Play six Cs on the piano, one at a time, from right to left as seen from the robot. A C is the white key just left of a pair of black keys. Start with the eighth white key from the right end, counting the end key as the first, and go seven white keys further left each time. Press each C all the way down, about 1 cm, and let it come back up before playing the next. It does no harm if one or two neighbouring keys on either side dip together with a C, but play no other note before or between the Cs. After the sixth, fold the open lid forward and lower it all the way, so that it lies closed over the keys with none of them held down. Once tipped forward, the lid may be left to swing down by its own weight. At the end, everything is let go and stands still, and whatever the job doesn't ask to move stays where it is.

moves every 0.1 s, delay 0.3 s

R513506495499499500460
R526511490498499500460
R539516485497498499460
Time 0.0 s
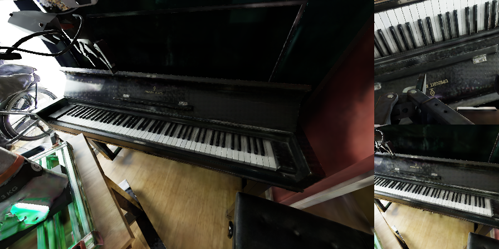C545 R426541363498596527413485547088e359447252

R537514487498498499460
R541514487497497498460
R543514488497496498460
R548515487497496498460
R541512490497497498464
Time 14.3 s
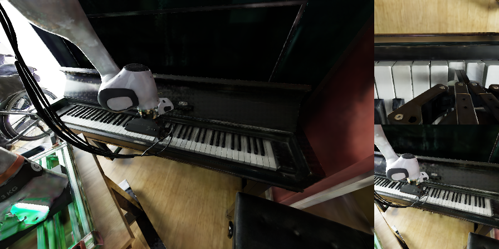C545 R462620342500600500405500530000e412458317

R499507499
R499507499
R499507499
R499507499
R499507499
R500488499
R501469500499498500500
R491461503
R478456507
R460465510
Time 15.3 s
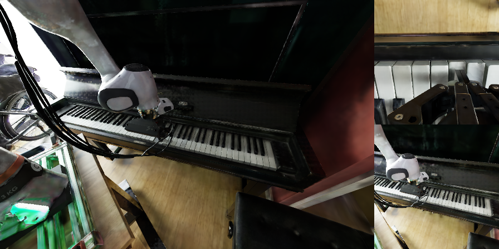C545 R463620342501600500404500529000e412457317

R447475509
R441483507501502502500
R453488502500502502500
R456491502
R458493504
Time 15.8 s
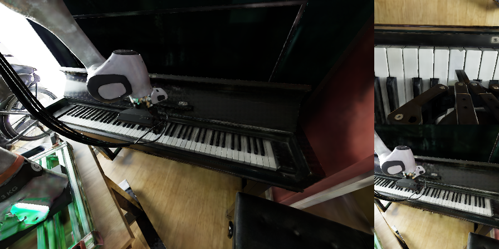C545 R456611347501600500404501527000e403452313

R454495506
R463495505
R461498506
R460501507
R459503508
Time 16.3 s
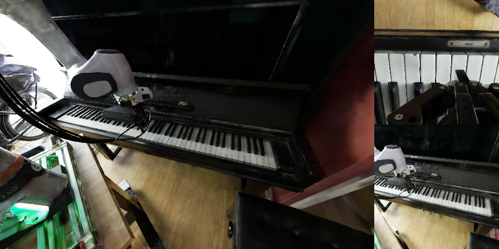C545 R440611350500600498404500527000e397449312

R463503507
R472508504502503500500
R482512501501503500500
R489515499
R495514497
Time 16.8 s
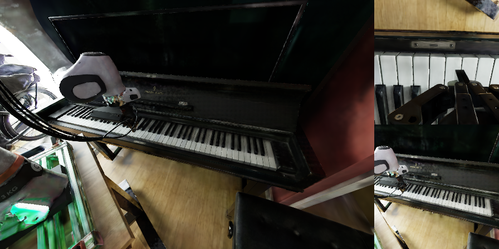C545 R425613354500600499403500526000e394449315

R499513498
R501511499
R503509501
R503507501
R503506501
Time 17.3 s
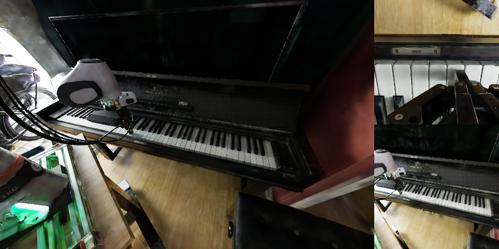C545 R422618353500600499404500528000e394452319

R502506501
R502506501
R502506501
R502506501
R501507501
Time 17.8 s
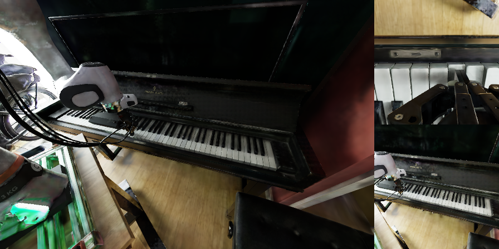C545 R422620353500600499404500529000e396453321

R501507500
R501507500
R501507500
R501507500
R501507500
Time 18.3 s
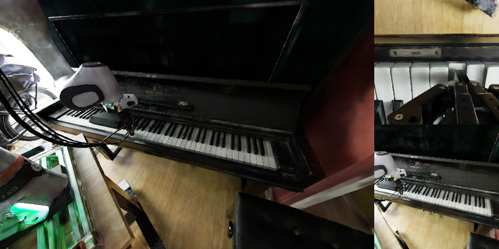C545 R422620354500600500404500529000e397453321

R501507500
R501507500
R501507500
R502488501
R503469502
R492461505
R479456508
R460465510
R448475507
R443484505
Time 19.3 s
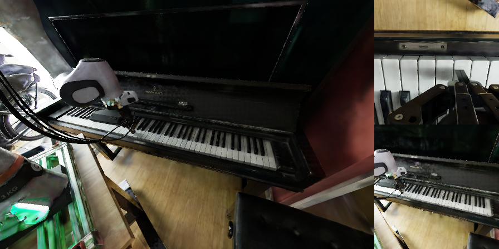C545 R424616355502600499404502527000e393451319

R457490500
R460494500
R460496501
R454498504
R461497503
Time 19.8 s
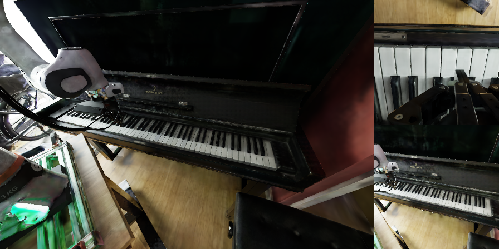C545 R409610361501600501404501527000e385447312

R460501504
R461505504
R461508505
R466509505
R476514505
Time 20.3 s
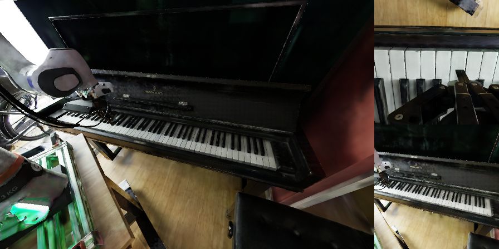C545 R395610364500600500404500527000e381447313

R485517505
R491519504
R495517504
R499515503
R501512503
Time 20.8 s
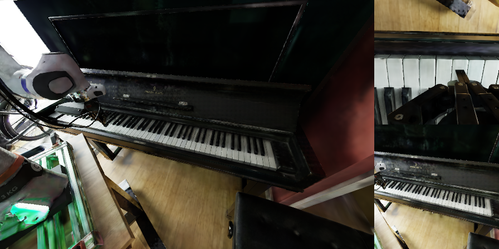C545 R384614365500600500404500526000e377449318

R501510503
R501508503
R501507502
R501506502
R501506502
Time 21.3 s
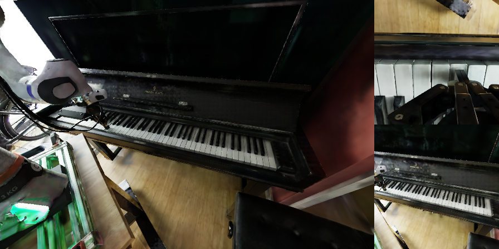C545 R383619365500600499404500527000e377452323

R501505502
R500505502
R500506502
R500506502
R500506501
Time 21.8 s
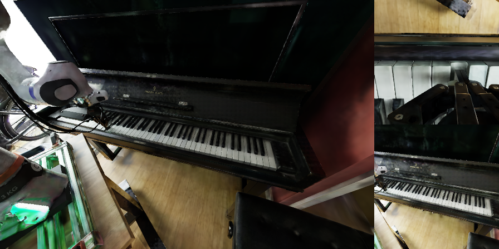C545 R383620365500600499404500528000e377453325

R500506501
R500506501
R500506501
R500506501
R500506501
R500506501
R500488502
R500469502
R490461505
R479457505
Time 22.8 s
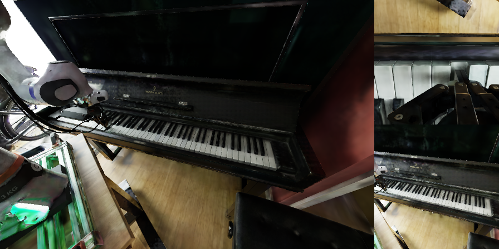C545 R383620365500600500404500528000e377453324

R463465505
R454475504
R451484503
R464490501
R465495504
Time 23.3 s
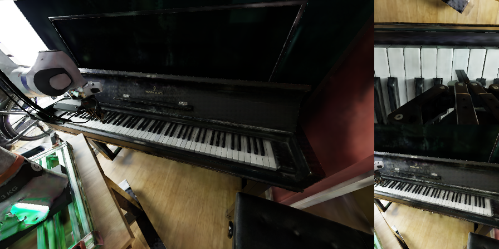C545 R378611370501600501404500527000e374449316

R464498506
R458500509
R466502507498502499500
R465507508497502499500
R465511508497502499500
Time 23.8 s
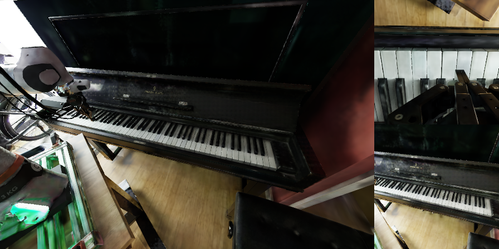C545 R361609373499600502404499527000e369448314

R464512509497502499500
R468511508497502499500
R476516505497502499500
R484518503497502499500
R490519501497502499500
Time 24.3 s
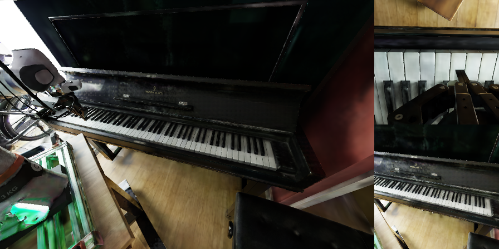C545 R349611377499600502404498527000e364450317

R494516502498503499500
R496513502499503500500
R497511502
R497509502
R499508502
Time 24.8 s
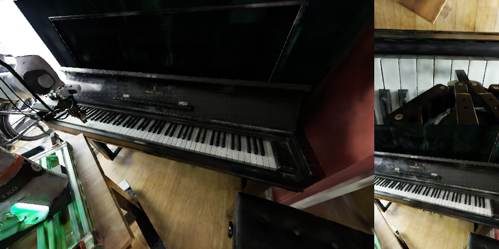C545 R344617378500600500404500526000e359454323

R499506502
R500506502
R500505502
R499505502
R499505502
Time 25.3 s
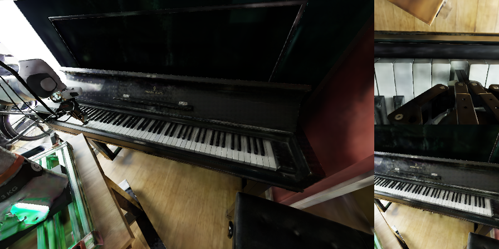C545 R344620378500600500404500527000e358457326

R499506502
R499506502
R499506502
R499506502
R499506502
R499506502
R499506502
R499506502
R499506502
R499485502
R499464502
R498451504501494498500
R496442504502486495500
R493440503502481493540
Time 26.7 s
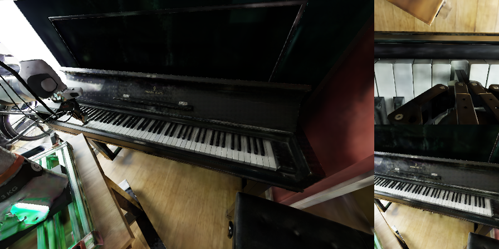C545 R344620378500600500404500528000e358455324

R493443501503479492540
R493447502502478492540
R494451505502478492540
R494453509503478491534
R495454514503477491524
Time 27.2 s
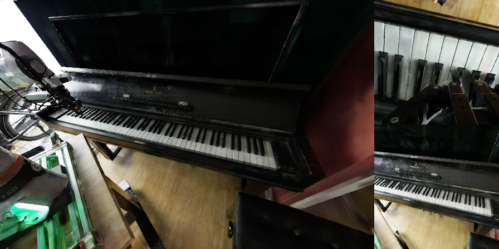C545 R341604383506600506400505506017e361449314

R495455517503476491515
R495456520503475490506
R495458522503475490500
R494459523503475490500
R494461525503475489500
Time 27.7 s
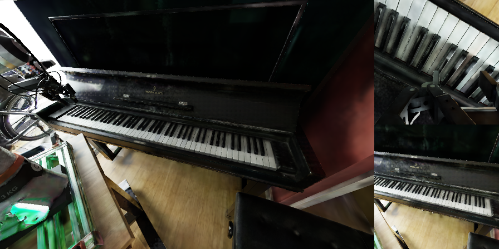C545 R336589389512598514404514477055e366445305

R494462526503474489500
R495463528503474489500
R496464530504474489500
R497465532504475489500
R498467533504475489500
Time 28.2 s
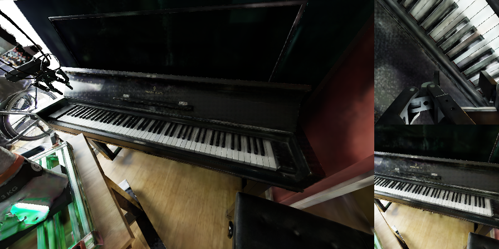C545 R331575401515596525420526447055e368444303

R499469535504475489500
R500472537504475488500
R502476540504475488500
R503480543504475489500
R504486548504476490500
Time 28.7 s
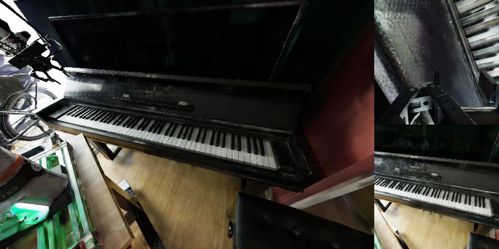C545 R328565412515593535441536428055e368444303

R504490553504478491500
R504495541503484493500
R506506540502491495500
R506513537502495497500
R506516537501497499500
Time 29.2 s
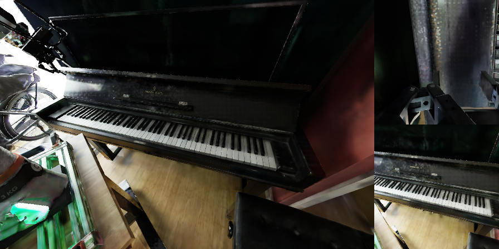C545 R329559428513589543470545416055e365446308

R505514531
R503514526
R501513520
R500512515
R500510512
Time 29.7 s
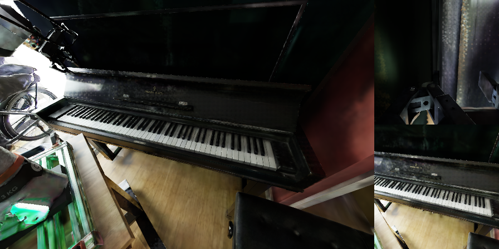C545 R331564438514589544474546415055e362450316

R501508511
R501506510
R501505510
R501504509
R501504509
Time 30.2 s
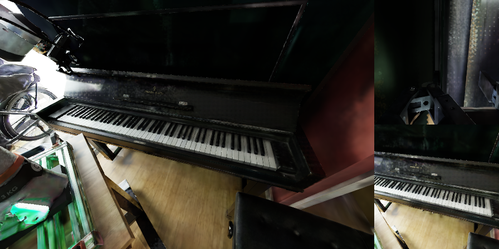C545 R332569441514589544475546415055e360453320

R501504509
R501502508501500500460
R500500506501500500460
R500498505501500500460
R500497504501500500460
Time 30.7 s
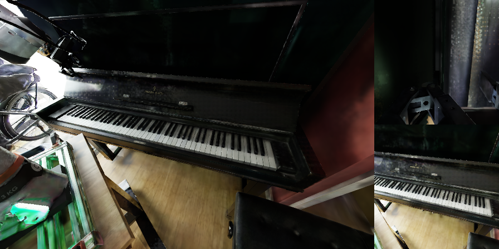C545 R332572442514589544475546415054e359454322

R499500501500499500468
R499501499500499500471
R499501499500499500471
R499501499500499500471
hold
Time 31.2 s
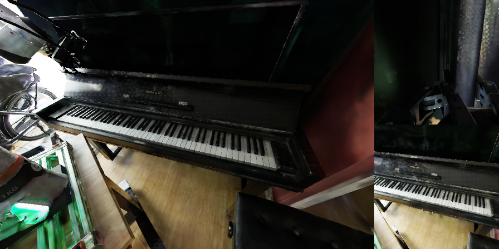C545 R332571444514588545475547416030e358455323

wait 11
R498498497502499500490
R497496494504499499490
R496493490507499498490
R495491487509500498490
R494488483510500498490
R493486479509500498490
R491484475509499499490
R490483471510499499490
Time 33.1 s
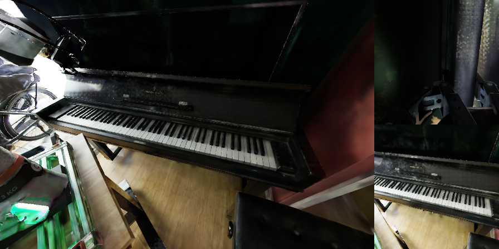C545 R332571444516585550476553418031e357454322

R489482467510499500490
R488481464510499500490
R487481462510499500490
R487482460510499499490
R486482457511500499490
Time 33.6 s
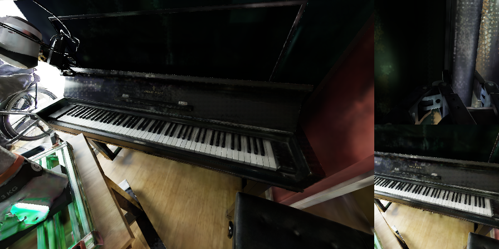C545 R332569442520577561479564426033e355453318

R486483455511500499490
R485484452511499499490
R484486451511499499490
R484488449510499499490
R484490449510499500490
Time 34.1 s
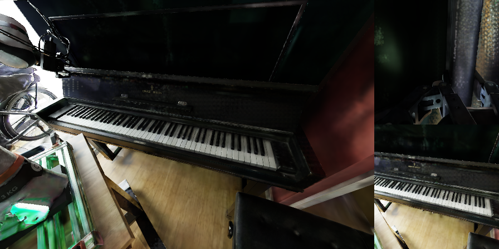C545 R330565436523567571482574436032e356450313

R483493448510498500490
R483496448509498500490
R484498449508498500490
R484501449508498500490
R484504450507497501490
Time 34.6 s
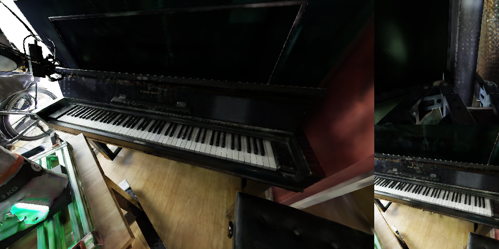C545 R327562427527555579485584447031e357447307

R484506452506497501490
R485509452505497501490
R484511451504497501490
R484513450503497502490
R484515450501496502490
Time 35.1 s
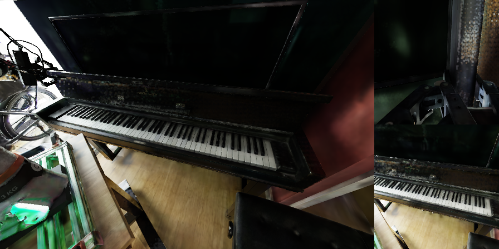C545 R325561418529545585488589457029e358445303

R485517452500496503490
R486518456499496503490
R487518460498497503490
R489516467497497503490
R491515470497498503490
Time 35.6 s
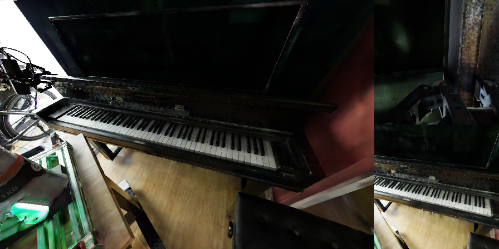C545 R322562408529538588490593464032e357445300

R491515472496498503490
R492516473496498503490
R491516472496499502490
R491517471496499502490
R492516473496499502490
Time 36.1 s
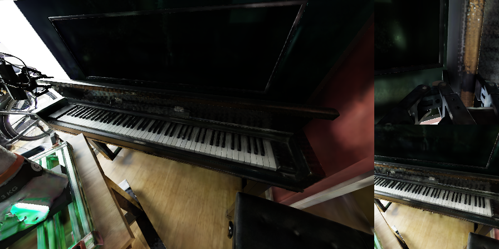C545 R320564404528537589490593464033e356445299

R493515477497498502490
R495512482497499502490
R495511485497499502490
R496510486497499502490
R496510486497499502490
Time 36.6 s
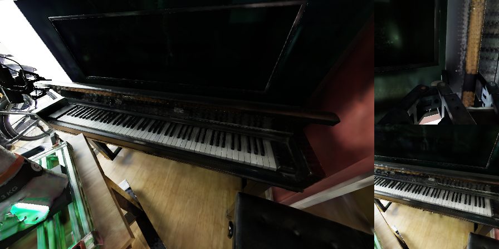C545 R319566400528538588490593464035e356445299

R496510486497499502490
R496510486497499502490
R496510486497499502490
R498504493498499502514
R500499501499499502505
R501497503492499504518
R502495505486499506512
R505489511481500507522
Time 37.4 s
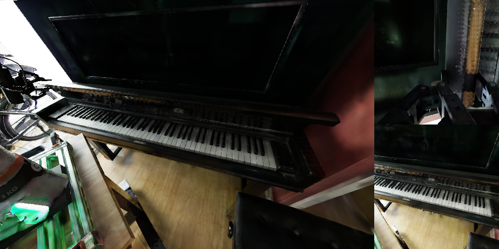C545 R319566400528538588490593463038e356445299

R507481516479501507512
R509475520478501508525
R508473519478500508517
R506471515481499507521
R504469511484499507514
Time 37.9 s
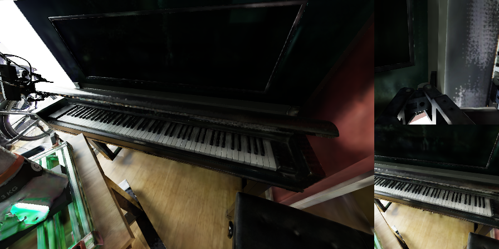C545 R318572398524560577484580443063e360444299

R501466506490499505508
R499463503495498504500
R498459501499498503500
R498456498501499503500
R500500500500500500500
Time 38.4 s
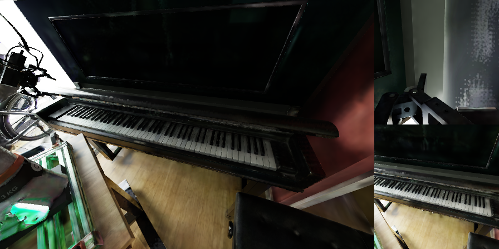C545 R319572399520579557478561424087e365443299

R500500500500500500500
R503503502
R504500506
R505494509503501500500
R506489512504502500500
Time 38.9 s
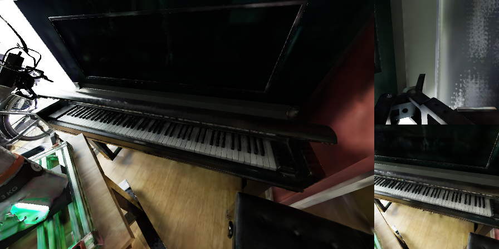C545 R317574394519582554479557421088e366443299

R506486514504502501500
R506484514504502501500
R506484514504502501500
R506484514505502501500
R506484513505502501500
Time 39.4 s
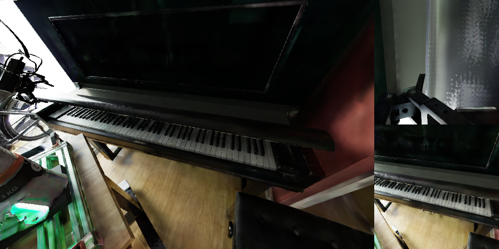C545 R316578392519583552480556419088e363444300

R505485512505502501500
R505484512505502501500
R505484512505501500500
R505483513505501500500
R505482514505501501500
R505481514505501501500
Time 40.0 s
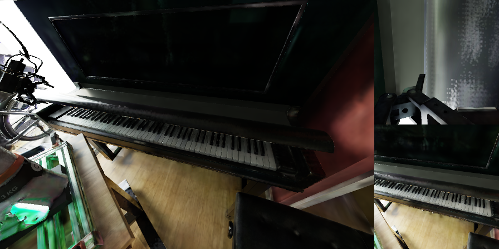C545 R316579391519583552479555419088e363444300

R506480515505501501500
R506480515505501501500
R505478513505501501500
R505475511505501501500
R504473509505501501500
R503470507505501501500
R503467505505501501500
R503464504505502501500
R503462503505502501500
R503460502505502501500
R503460503505502500500
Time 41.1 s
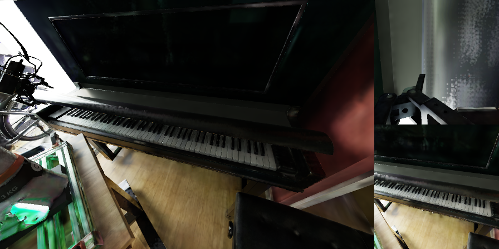C545 R315580390519583552480555419088e362444300

R504459503505501500500
R504458503505501500500
R505458503505501500500
R506462499503501499500
R505471491
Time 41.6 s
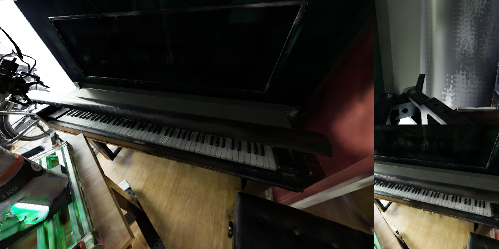C545 R314576387519583553478556420088e365443298

R504475484
R504476479
R504468476
R504460475
R506446477
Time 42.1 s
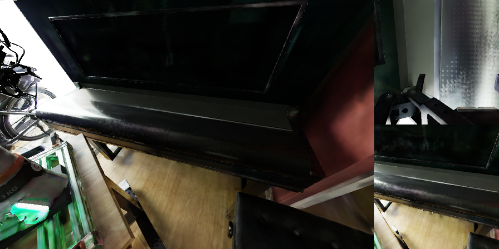C545 R313566388518581555478558422088e372441293

R508434480
R510448484
R510465488
R510483492
R509495492
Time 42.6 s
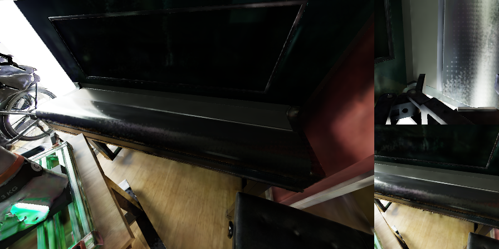C545 R311551383519581555478558422088e381440286

R509500493
R506499494
R504497496
R502496497
R501497499
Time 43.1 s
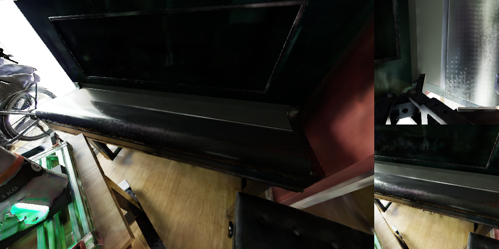C545 R312546381520581555478559422088e387440283

hold
hold
hold
hold
hold
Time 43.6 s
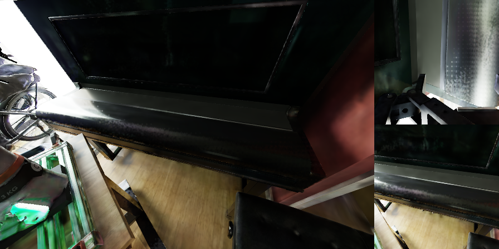C545 R313544380520581555478558422088e388441282

hold
hold
hold
hold
hold
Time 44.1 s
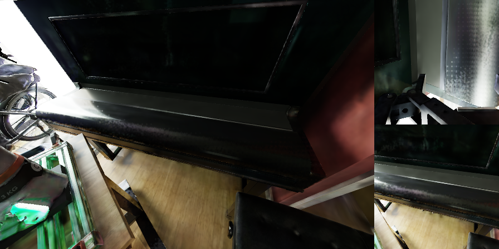C545 R313544380520581555478558422088e388441282

hold
hold
hold
hold
hold
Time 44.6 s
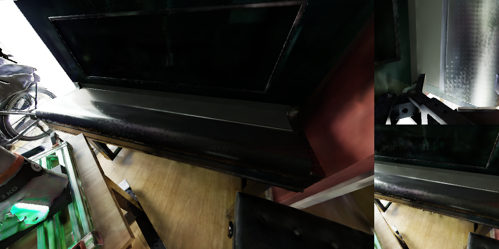C545 R313545380520581555478558422088e388441282

done
